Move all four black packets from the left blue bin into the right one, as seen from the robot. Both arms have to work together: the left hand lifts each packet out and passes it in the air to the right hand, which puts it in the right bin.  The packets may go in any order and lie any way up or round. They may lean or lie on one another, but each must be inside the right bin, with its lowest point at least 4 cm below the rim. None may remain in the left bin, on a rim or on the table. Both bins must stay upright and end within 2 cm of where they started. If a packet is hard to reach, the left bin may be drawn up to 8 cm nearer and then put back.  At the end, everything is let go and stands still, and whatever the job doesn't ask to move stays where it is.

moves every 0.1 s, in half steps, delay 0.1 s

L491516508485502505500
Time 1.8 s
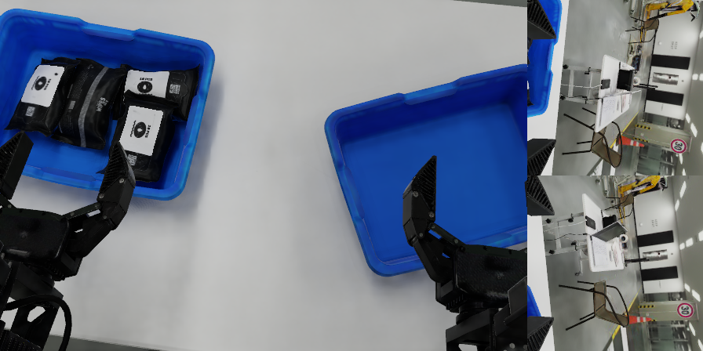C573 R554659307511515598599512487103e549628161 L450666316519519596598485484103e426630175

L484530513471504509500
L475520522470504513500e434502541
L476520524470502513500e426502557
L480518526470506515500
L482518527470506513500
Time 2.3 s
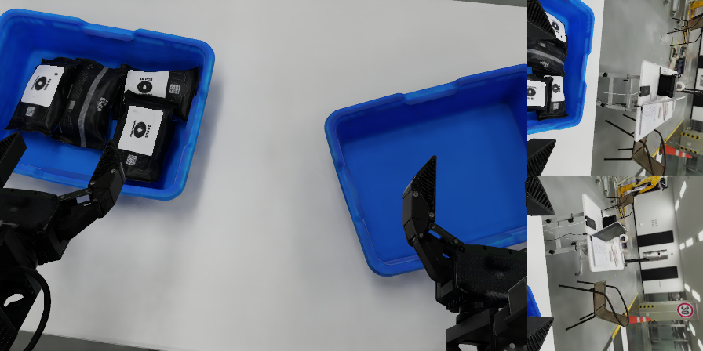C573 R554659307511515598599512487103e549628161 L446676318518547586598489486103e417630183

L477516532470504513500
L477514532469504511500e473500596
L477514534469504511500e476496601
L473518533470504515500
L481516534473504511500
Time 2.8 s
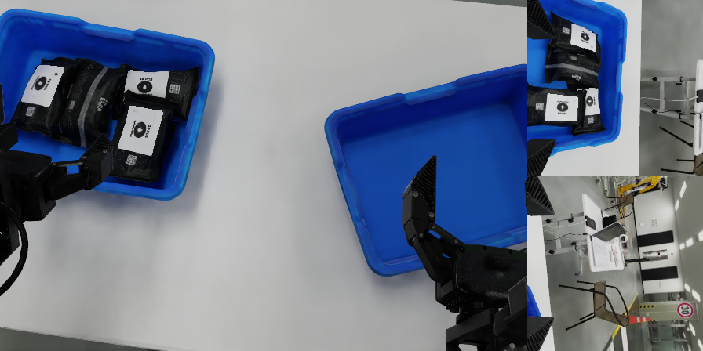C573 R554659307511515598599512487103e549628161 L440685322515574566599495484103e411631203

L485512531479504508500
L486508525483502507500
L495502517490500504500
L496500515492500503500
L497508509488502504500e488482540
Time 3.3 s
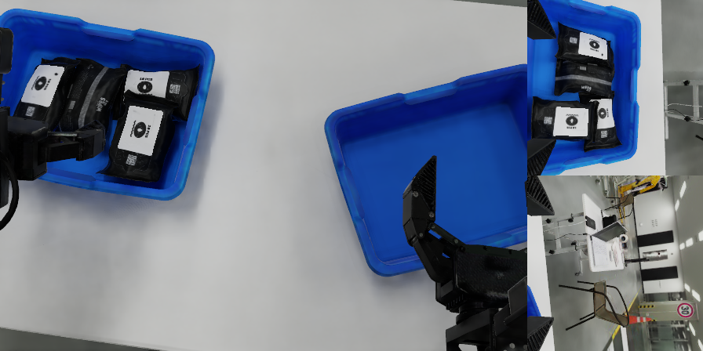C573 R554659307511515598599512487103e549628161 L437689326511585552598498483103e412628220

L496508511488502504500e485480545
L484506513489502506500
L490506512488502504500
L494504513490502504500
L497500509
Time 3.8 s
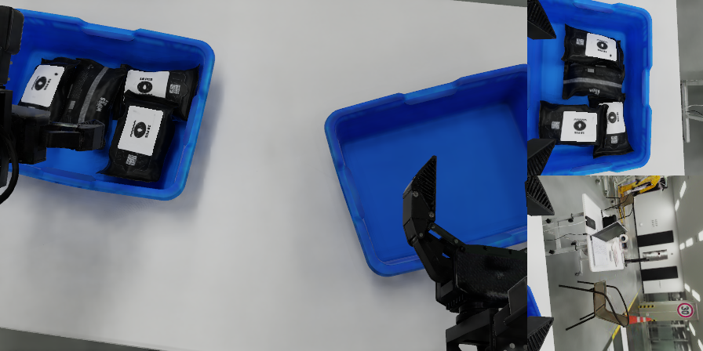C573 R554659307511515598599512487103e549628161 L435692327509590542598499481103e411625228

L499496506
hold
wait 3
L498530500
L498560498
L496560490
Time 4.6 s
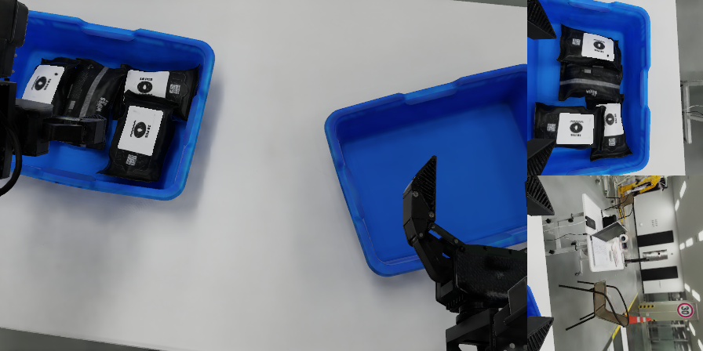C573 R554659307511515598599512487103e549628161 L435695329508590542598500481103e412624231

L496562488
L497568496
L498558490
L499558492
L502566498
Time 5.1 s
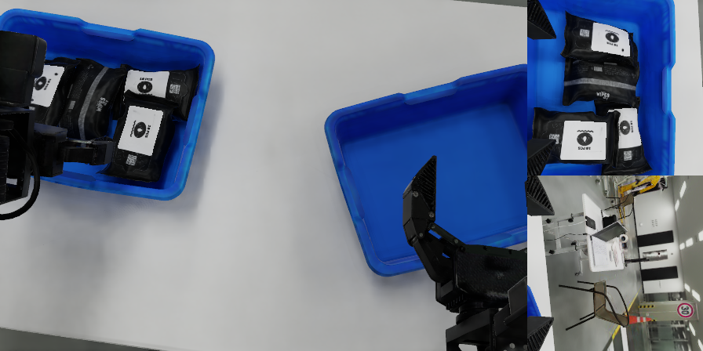C573 R554659307511515598599512487103e549628161 L435710328508591542598500481103e412624230

L501558492
L502538486
L499530482
L497524468
L495514458
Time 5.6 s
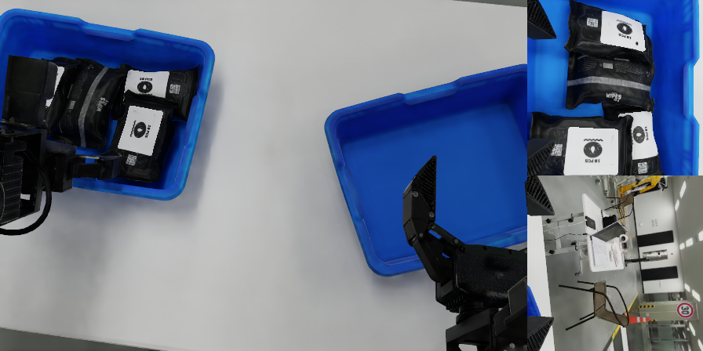C573 R554659307511515598599512487103e549628161 L434721325508590542598500481103e414625229

L493504457
L489506445
L490508437
L489510435
L490508437
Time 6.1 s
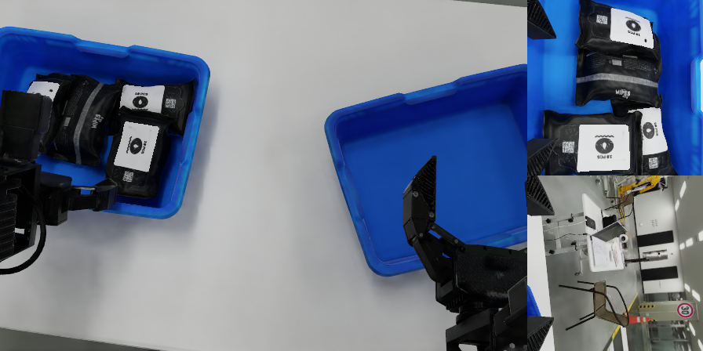C573 R554659307511515598599512487103e549628161 L433721315508590542598500481103e410627219

L490508439
L492508455
L495508470
L502472500
L507440519
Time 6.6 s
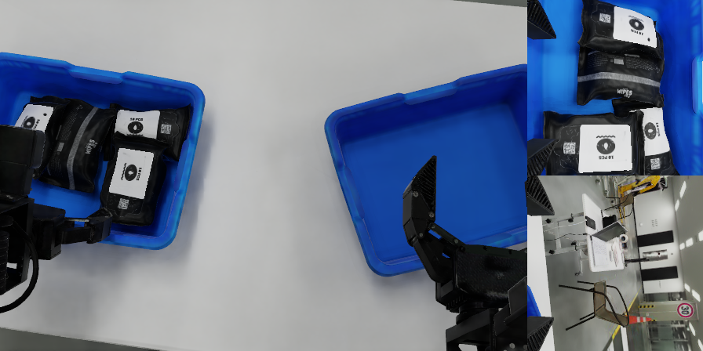C573 R554659307511515598599512487103e549628161 L432721306508591541598500481103e407628211

L533444529507502491492
L553466524510502484492
L553490501504504485494
L544496497502502488489
L536500496502502489492
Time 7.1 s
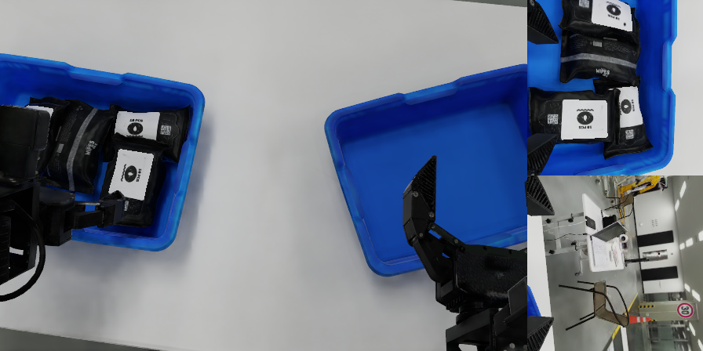C573 R554659307511515598599512487103e549628161 L441712310516589544598493479095e408628211

L534502494502502489494
L525504494501502494500
L521504494499502494500
L519502495
L516500497501500496500
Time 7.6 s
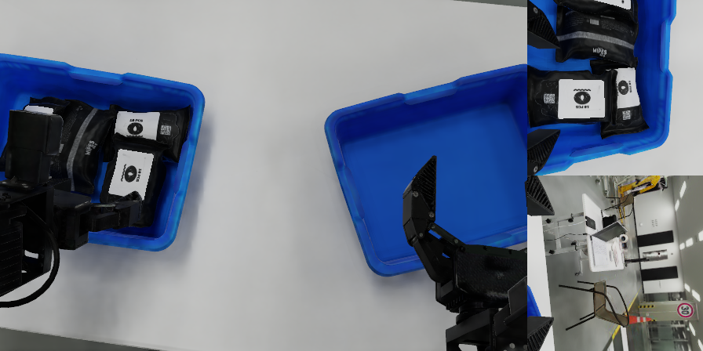C573 R554659307511515598599512487103e549628161 L447713309522587544597487477088e409629210

L518500499503500493500
L518502497501502494500
L511504494
L506502497
hold
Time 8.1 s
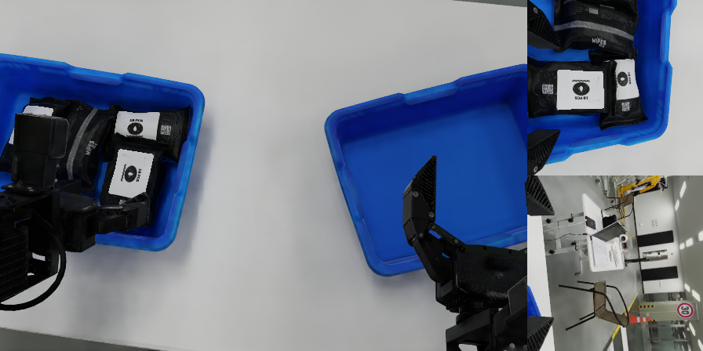C573 R554659307511515598599512487103e550628161 L450713309525586545596485476088e410629210

hold
R488502498495488495500 L507518507500494500500
R475506496490476489500 L512536512500488500500
R471504495489472486500e591486501 L516546512500492498500
R471504495489472486500e598484506 L512546512
R467502495489468484500 L506546511
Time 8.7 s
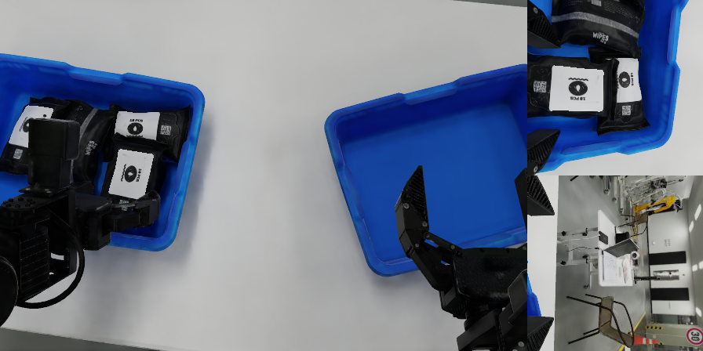C573 R549661306497522598600504502103e560626161 L452720311523585547597484481088e414631211

R467500497489470486500 L506544513
R469500499490472487500 L505528507
R469500499490470487500 L502510502
R469498499491470485500 L500500502500500500460e489496506
R471498499491472485500 L501500504500500500460e487494508
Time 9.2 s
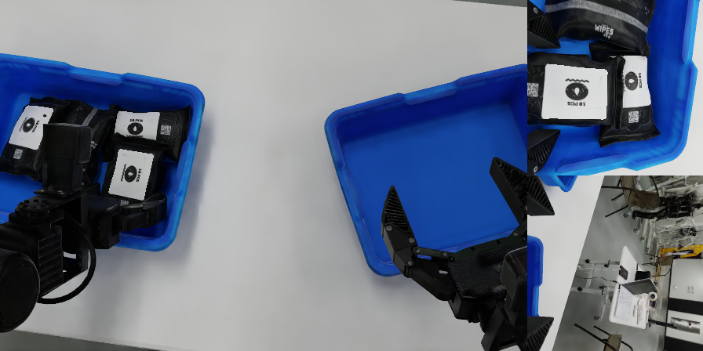C573 R541662304475534591596494528103e575623165 L453727312523586546597484482085e417631215

R469500497490470487500 L495500505500500502460
R469500499490470487500 L494502501500500502471
R472498501491472485500 L496500501500500502471
R469498499491472485500 L496500501500500500471
R474498500492474487500 L493472493500504500490
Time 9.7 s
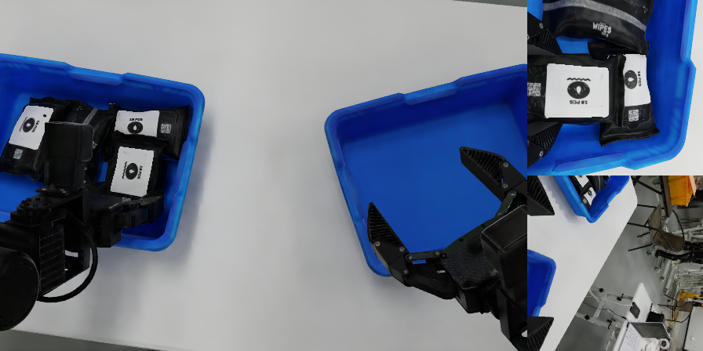C573 R533664303458546578584487553103e586620173 L453727313523585547597484482070e415630216

R478498502492478491500 L491442485502508500490
R480498501494480491500 L488426486504508501490
R488498502497488494500 L490458487
R490498502497488494500 L492458487502506500490e467490485
R486504498495484493500 L495442481502510500490e459486485
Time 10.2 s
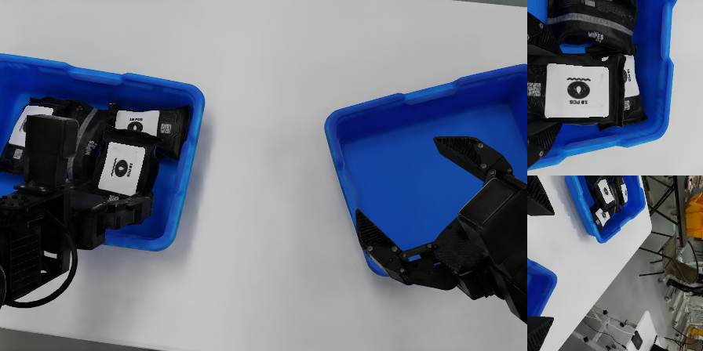C573 R528664302449554567573485567103e592617182 L452715310525585546596484476070e408629212

R482502501494482489500 L487428484504512501490
R478502500492478487500 L503430483504520499490
R474500500490474487500 L517434481506530499490
R485498505495484493500 L516456489506522501490
R485498505496482490495 L523470490506524501490
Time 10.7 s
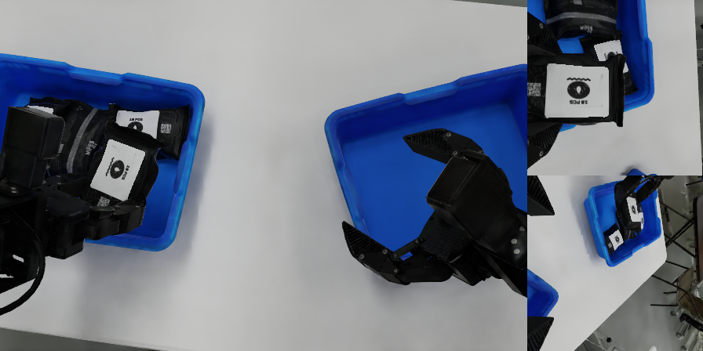C573 R523666301444563553559485580103e595615192 L454700305534583544590485460070e398624210

R477504496490474487495 L539472490506532499490
R474500500489472486495 L544472495508538501490
R474498504492472487500 L546474496510538500490
R472500503492472487500 L546478496510538500490
R474502504491472485500 L546478496508538501490
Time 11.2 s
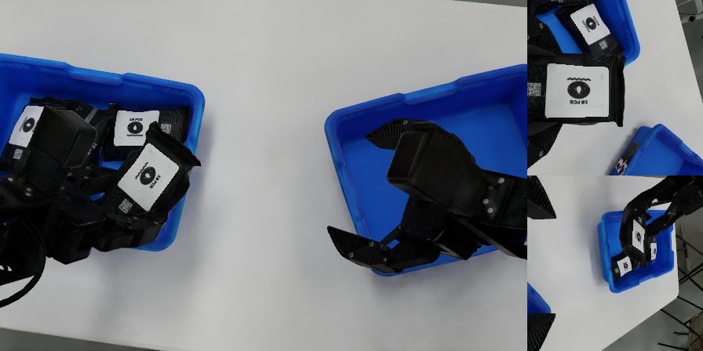C573 R517667299441573533537488592098e596612206 L464694302546581536575487435070e392619216

R470500503491470485500 L548478496508536501490
R470500503489472486500 L546478498510536500490
R470500503490472487500 L548480496508538499490
R472500503492472487500 L546480496508538499490
R472502503491472485500 L547478500510536500490
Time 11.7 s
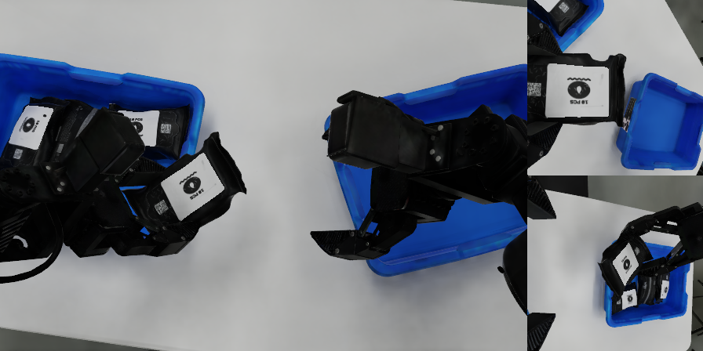C573 R510669297444583510511495599098e592608222 L477690299557578524548491413070e390614225

R470502501489470486500 L546478498510536500490
R481498505495482493500 L544480497508534499490
R495496509 L538482500506528499490
L533486501506522499490
L521490503504514499490
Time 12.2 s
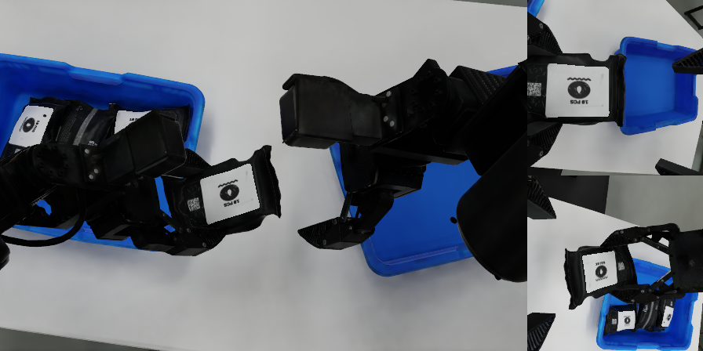C573 R505669297450586498496500600098e587606231 L487686298563577511521496402070e392612233

L516492499502510500490
L516492499504512499490
L520492499504512499490
L516494499502510500490
L518492499502512500490
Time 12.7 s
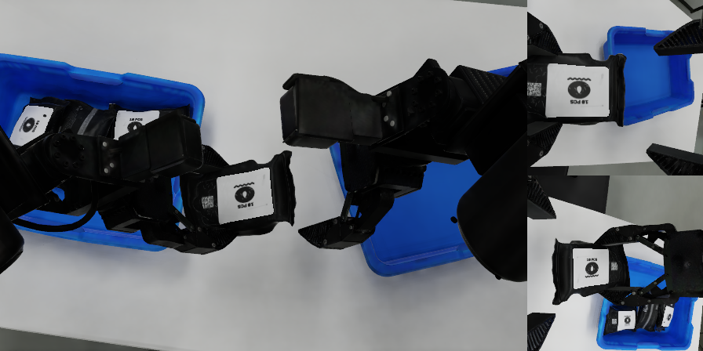C573 R506669298450587498496500600098e587605232 L491685297564577506511498401070e394611236

L516492499504512499490
L514492502504508499490
L508496501
L504498499
L502498500
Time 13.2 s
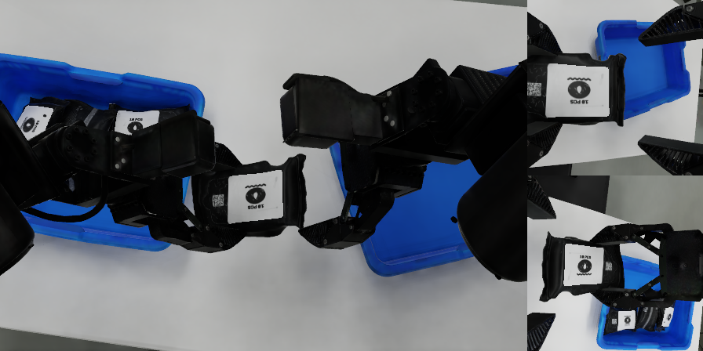C573 R506669298450587498496500600098e586606232 L493683297564577503505500400070e396610238

hold
R482524499
R463548498
R452556494
R464548492500498500494
R475540494500498500494
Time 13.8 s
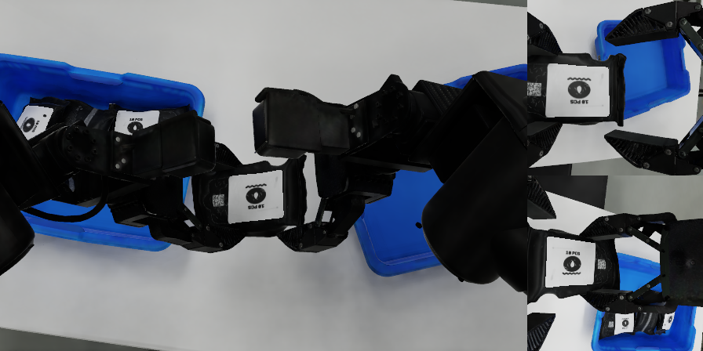C573 R499677298450587498496499600097e582608233 L493683297564577503505500400070e396610238

R489522494498500500460
R495506497498500500460
R500500498500500500460
R500500500502502500469 L506498497
R500500500500502500471 L506496497
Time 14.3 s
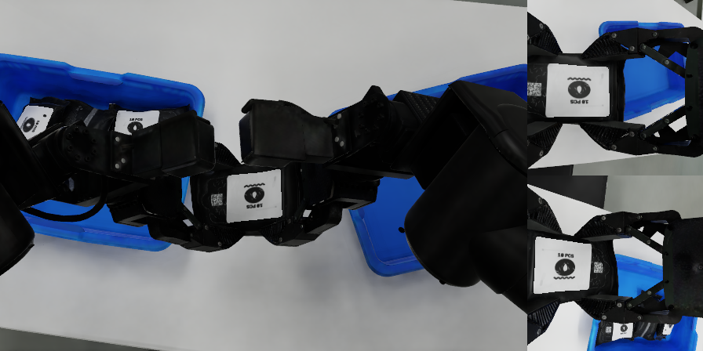C573 R497680297450587498495500600069e579610233 L493684297564577504505501400070e396610238

R498502500500500500471 L504498497
R498502500500500500471 L502496498498502498529
L502494498500502498529
L488480500500500500525
L466474504500498502511
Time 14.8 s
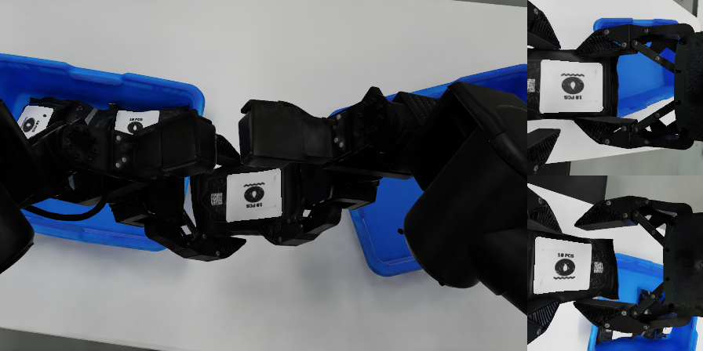C573 R497680297450587498495500600069e580610232 L494682296565576502503500400092e395610238

R527506504502512500490 L443468509501486504500
R557512511502524500490 L429468512499476506500
R560514506502524500490 L436478507499478506500
R558512507502524502490 L434504515499476506500
R560512506502526502490 L426526520497472507500
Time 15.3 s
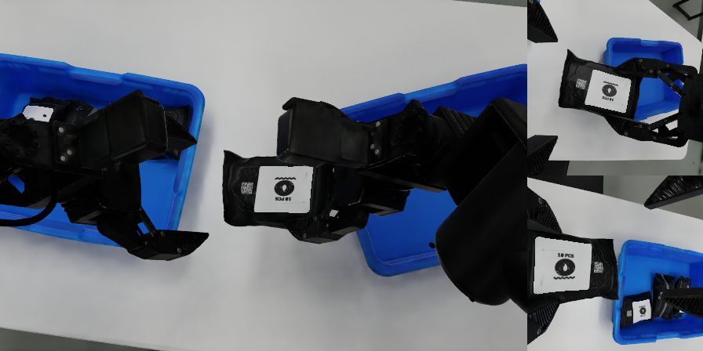C573 R507682300451587507510497599069e584611227 L483673298563577510517500401098e387606234

R558512509502524500490 L430532516497474507500
R554510507502524500490 L432532515497474507494
R560512508504526499490 L426536518497472507494
R558512507502524500490 L432534517497476507495
R558512505502524502490 L428536516495474507495
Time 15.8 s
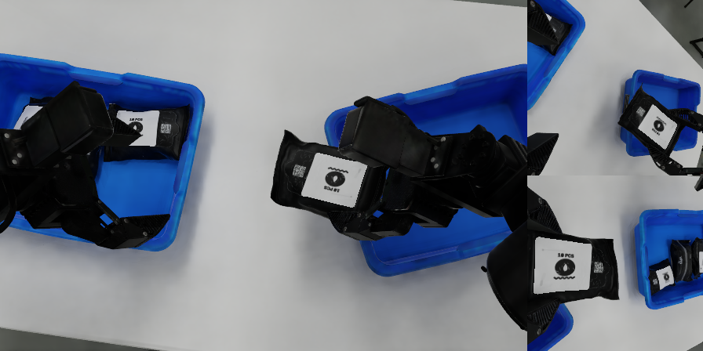C573 R522685303454586521532494595069e589612218 L469679303557579523538499407094e382605228

R562512510504526501490 L424534519497472507500
R558514507502524500490 L428532516497474507500
R556512505500524500490 L429534514495474505500
R560510508502526500490 L424536519497472507500
R558512509504524499490 L430534516497474507500
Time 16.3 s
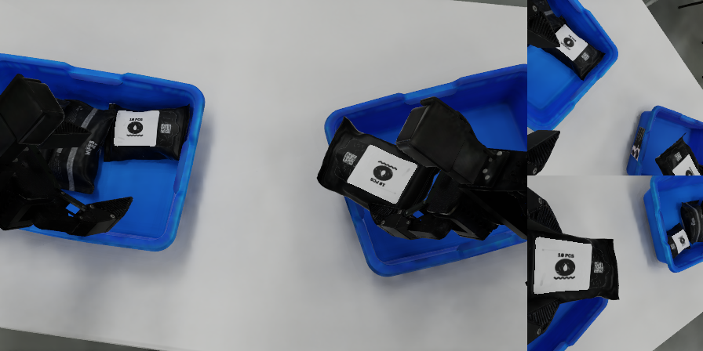C573 R536688305460586533552492585069e592614211 L454684308549580533557498418090e381606223

R556512507502524502490 L431534511495474505494
R562512508502528502490 L426534516495472507494
R560512508502526500490 L431532513497476507495
R556514507502524500490 L435532513497476505500e509518482
R562514510504526501490 L428534516497472505500e513520484
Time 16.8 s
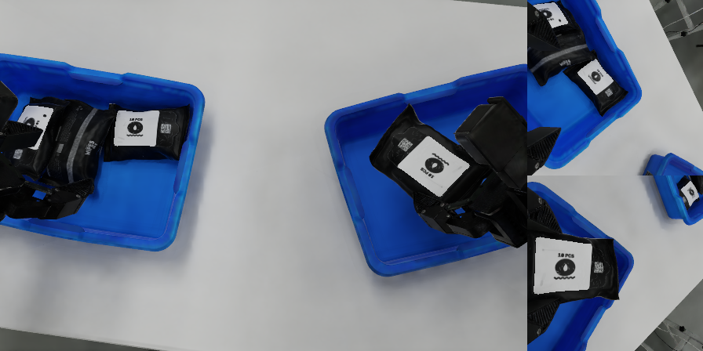C573 R551691308469585543570489571069e592616204 L439690313539583541574499432085e381607219

R558512507502524502490 L433532513497474507500
R558514507502524500490 L433532511495474507495
R561512512502528500490 L430534516495472505495
R556512509502524502490 L433530513497474505500
R558512509504524501490 L437536512497474505500
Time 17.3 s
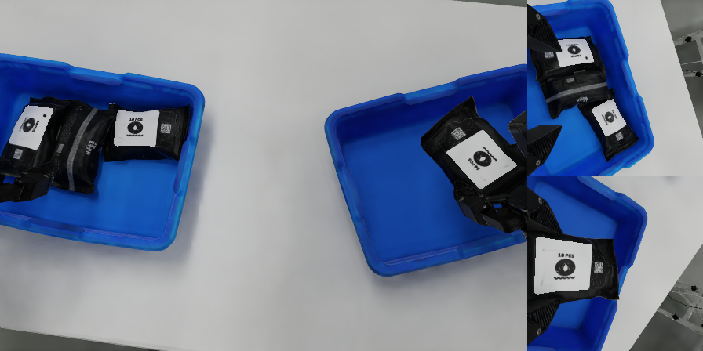C573 R566694311480583551584488553069e590618200 L424696318526584547587500451081e384611218

R560514510504526499490 L441540512497472505500
R554512507502524502490 L447538513497476505500
R542508507502520502490 L469536511497482505500
R536506506502516500490 L482536511497484505500
R525506504500512500490 L493532507498488502500
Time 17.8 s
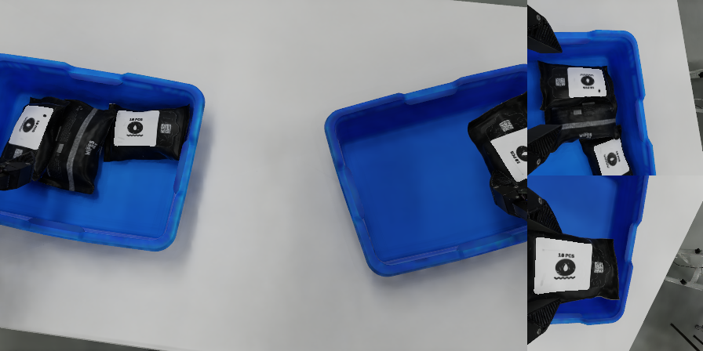C573 R579697313491582557593486535069e587621198 L414705322515586549595502468080e389616218

R521504503500510502490 L490528504498490502500
R517502505502508502490 L490524502499492504500
R515500506502506500490 L490520502499494504500
R513502504500506500490 L490518502498494502500
R515502504 L488520500498494502500
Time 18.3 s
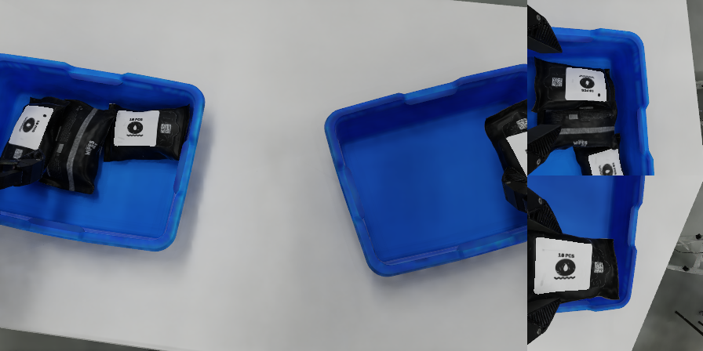C573 R584698314495582558595486528069e586621199 L415710323511586550597502475080e394619220

R515498506502506500490 L488520502499494504500
R511496506 L490516500497494505500
R503498504 L491510497
L491506497
L489506496
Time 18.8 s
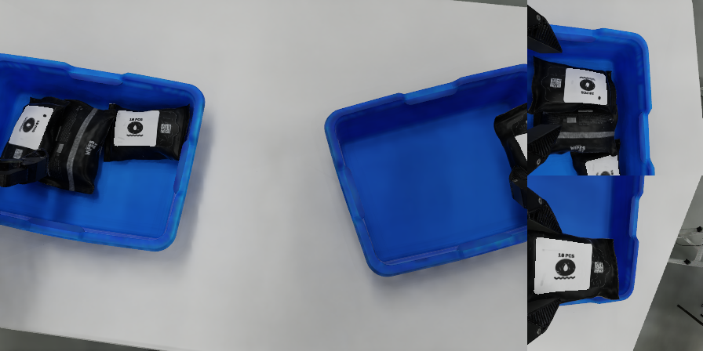C573 R587698314497581558596486525069e585622199 L415712324509586550598502479080e396620221

L489504496
L489504496
L491504497
L493502497
L496502499
hold
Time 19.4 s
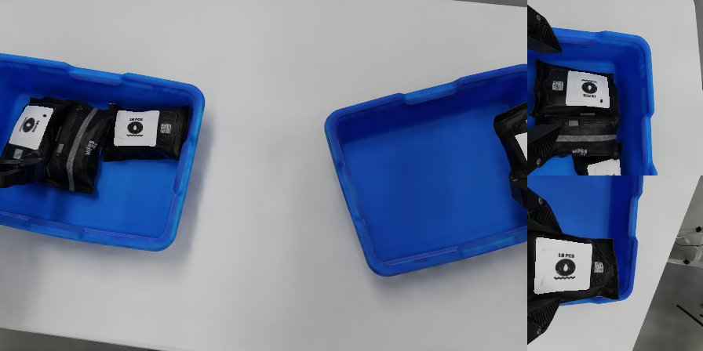C573 R586698314497581558596486525069e585622199 L413713324508587549598503479080e396620221

hold
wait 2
R498530500 L498500502502502500500
R494558501 L499500504502504500500
R491570497 L496500503500504500500
R492566501 L499512506
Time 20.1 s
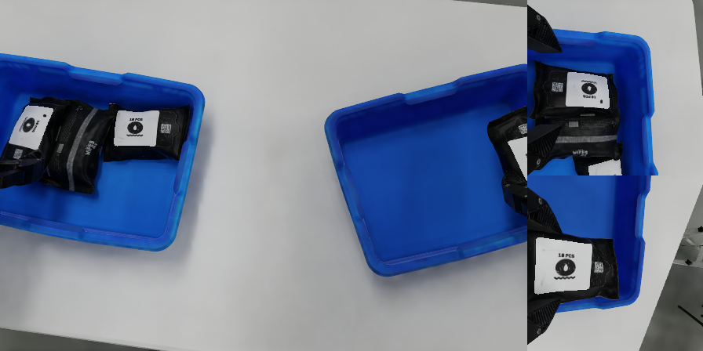C573 R586706314496581559596486525069e583623200 L413713324509587549597503477080e396620221

R494568503 L502522512
R494558501500502500490 L507526507
R496548503 L512530508
R499542504 L508536513
R501528504500500500514 L510540511500500498500
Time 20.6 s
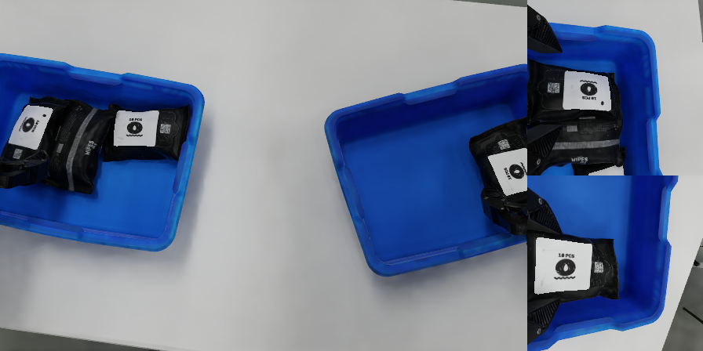C573 R585721314497581559596486524069e578625204 L413719326509586550597503477080e399620225

R498510502500500500514 L508536511499500496500
R499498506500500500512 L510520509495500481493
R499498504500500500505 L509506505492500467493
R501470494500494500500 L500498502495500481491
R501442484498490498500 L494498503499498496494
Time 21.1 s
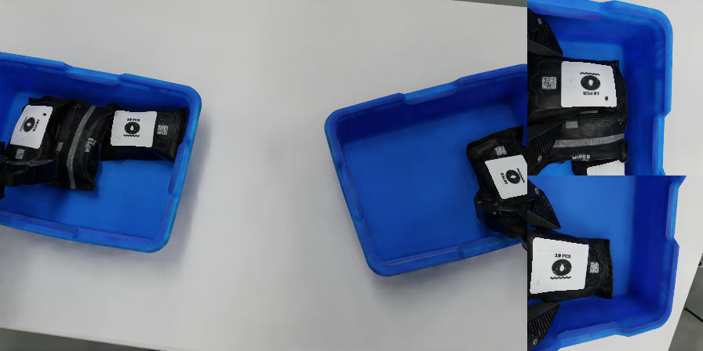C573 R584722314496581558596487525081e577625206 L416725327522586546596489476075e403620230

R505428479500490498500 L502498502
R492430477500486500500 L504498501502500500468
R485434472498482500500 L504498501500500498469
R482436475498482498500 L502500502500500498475
R465448482496478499500 L502502500500500500478
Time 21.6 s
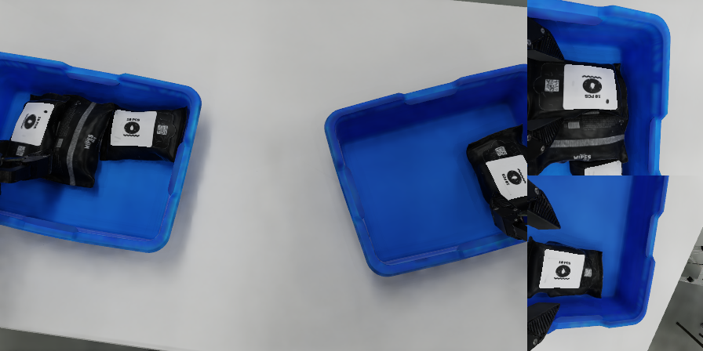C573 R583705309489582557593487536081e587621197 L415725327522586546596488476063e402619231

R445460485496472501500 L502502500500500500478
R450470490498474500500 L502502500500500500478
R457476495498478498500 L499472492500504500490
R453480496498478498500 L495442485500508500490
R447478497498476498500 L488424486504510499490
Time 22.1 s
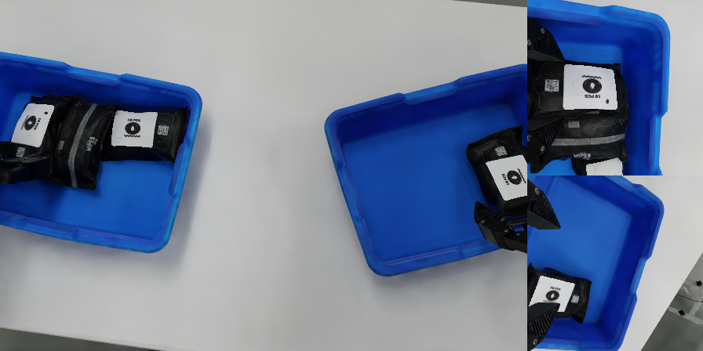C573 R571697306478583551583489554081e593617195 L416722326523586545596487475063e400619229

R465484498498484498500 L486450490504508499490
R465482500498482500506 L491454485502508502490
R455480495498478500506 L501440480502512500490
R447476499500476498505 L497424484504514499490
R464484500500484498500 L492452487502508502490
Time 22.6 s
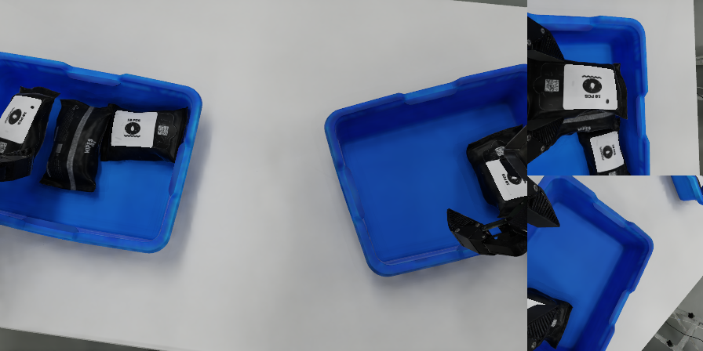C573 R560693304470584544572490568086e595615199 L415706322528585545593487466063e389615222

R463484498498482500500 L518464485504514501490
R452480494496476501500 L547464478504524499490
R447476499498476498500 L553462477504528499490
R445474499500476498500 L555474479506526499490
R443474497498474500500 L563482479506528499490
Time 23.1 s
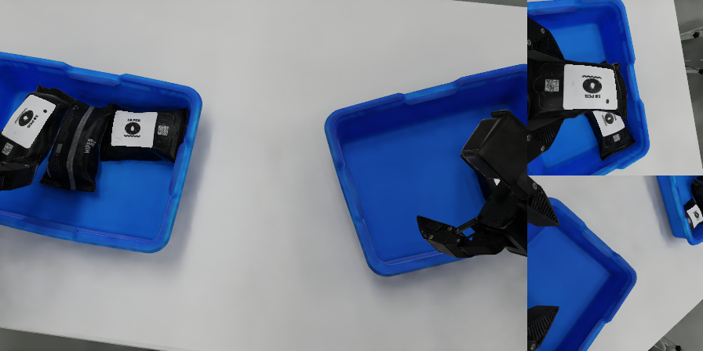C573 R548689303462585536559492581087e596613204 L423697318536583542586488451063e383610219

R445476497498474500500 L567488477504526499490
R447476499500474498505 L566484483506526499490
R443476497498474500505 L569482487508528499490
R443474499498474500500 L566482485506528499490
R445476499498474500500 L568482485506528499490
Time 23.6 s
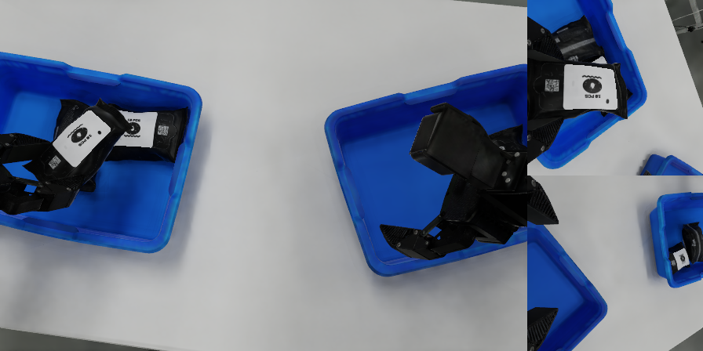C573 R534684301455586524539495592090e595611211 L440694312546581535572489431063e382609219

R443476497498474500500 L569480489506528499490e510506513
R447478499498476498500 L567480487506526497490
R447476499500476498500 L573480486506526497490
R443474497498474500500 L572482484506528499490
R445476497498474500500 L573480486508526497490
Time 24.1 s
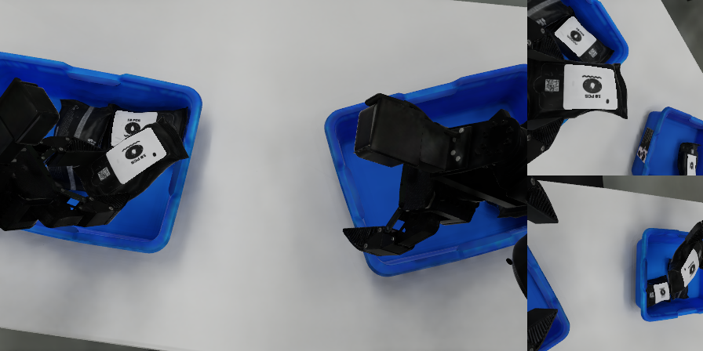C573 R520679299451586511517498598091e592609220 L456691307554580526553492416063e385610223

R447478501500476500505 L571480488508526497490
R445478497498474500505 L572480484506528497490
R447478497498474498500 L573478486506526497490
R470484503500486498500 L571478488508526497490
R490492504 L573480486508528497490
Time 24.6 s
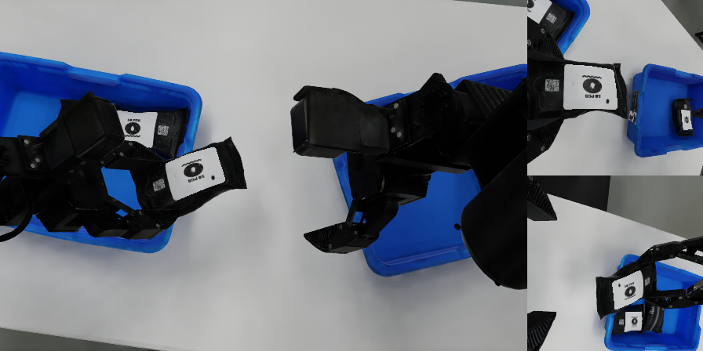C573 R507674297450586498496500600095e586608229 L473688302560578516532495406063e388611228

L567482487506526499490
L542486495504516499490
L534486498504512497490
L532490495504512499490
L535490492504512499490
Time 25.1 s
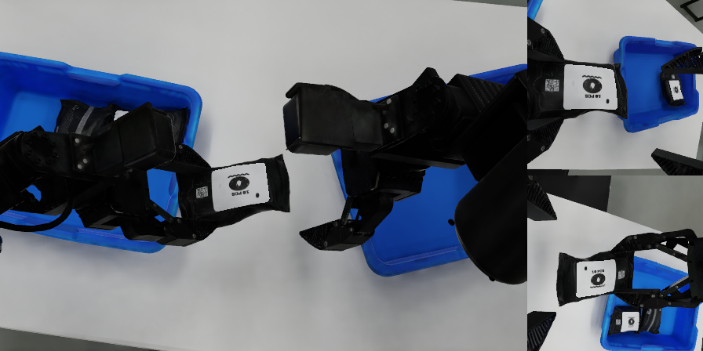C573 R506673298450586498495500600096e586608230 L485685299563577508516498401063e393612233

L530490495504510497490
L524490498502510498490
L518494499502508500490
L518492501504506499490
L518492497502506500490
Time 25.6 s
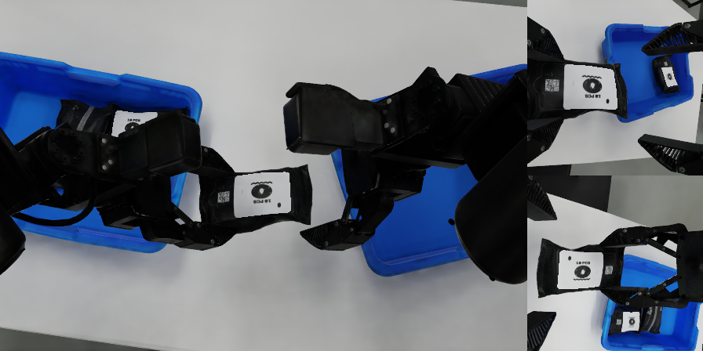C573 R506673298450587498495500600096e586608230 L491684297564577505508499400062e395612235

L518492497502506500490
L514494500
L508496501
L504496501
L503496504
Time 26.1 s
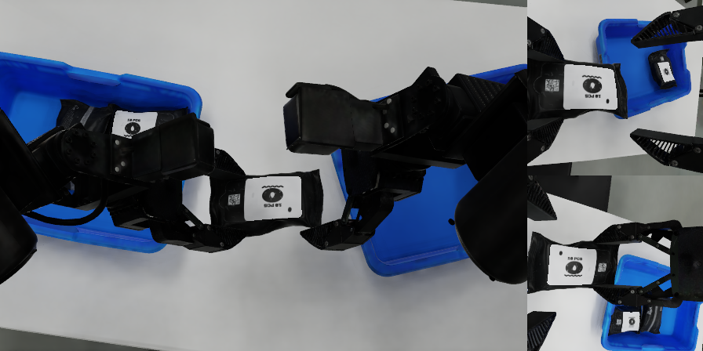C573 R506673298450587498495500600096e586608230 L493684296564577503505500400062e396612236

L502496502
L502496502
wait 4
R484526501
R467552499
R464556494
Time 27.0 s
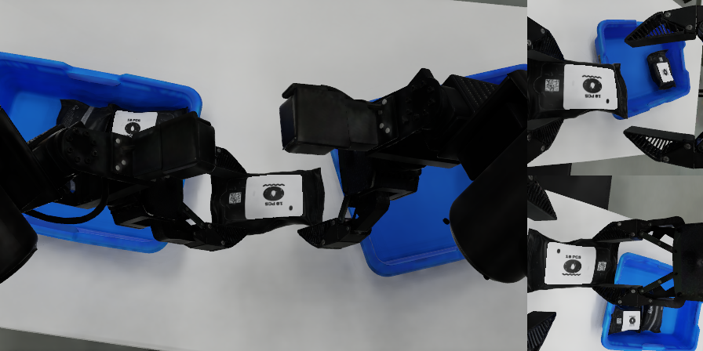C573 R505676298450587498495499600096e584608230 L493683297564577504505500400062e396612236

R472546490
R479538495
R487522496500500502460
R497506496500500500460
R502500498500500500460
